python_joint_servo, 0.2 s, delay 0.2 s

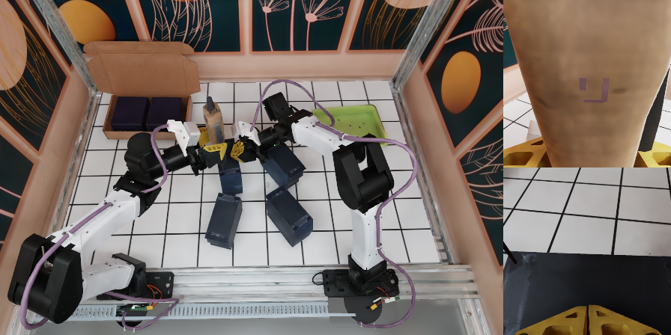R joints 30 116 86 -31 -57 -56, 338 35 127, -17 86 -48, 98 18 -2, 0. L joints -22 68 35 33 41 -2, 290 67 275, 44 -90 0, -90 -44 3, 36. Camera -166 -7 939, 49 -1 -87, -2 -100 0
right.servo_j([0.521, 2.030, 1.501, -0.547, -1.000, -0.985])
right.gripper.move(0.000)
left.servo_j([-0.388, 1.184, 0.613, 0.567, 0.723, -0.038])
left.gripper.move(0.036)

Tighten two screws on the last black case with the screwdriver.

left.servo_j([-0.382, 1.183, 0.613, 0.567, 0.726, -0.038])
left.gripper.move(0.000)
